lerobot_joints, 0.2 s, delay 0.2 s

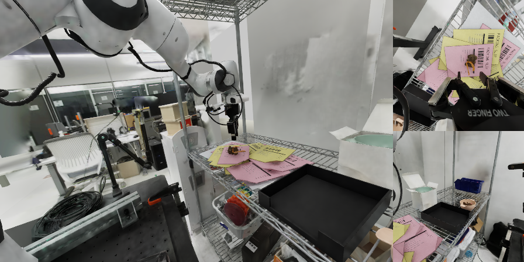R joints 26 54 -5 -71 6 126 65, 703 295 123, 2 2 -100, 72 70 3, 60. Camera 308 -266 342, 32 92 -23, 92 -36 -16
{"j1.pos": 25.9, "j2.pos": 54.3, "j3.pos": -4.7, "j4.pos": -70.7, "j5.pos": 5.5, "j6.pos": 125.7, "j7.pos": 65.3, "grip.pos": 67}

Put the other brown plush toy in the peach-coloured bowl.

{"j1.pos": 27.7, "j2.pos": 59.2, "j3.pos": -5.6, "j4.pos": -62.7, "j5.pos": 5.5, "j6.pos": 121.1, "j7.pos": 71.6, "grip.pos": 68}
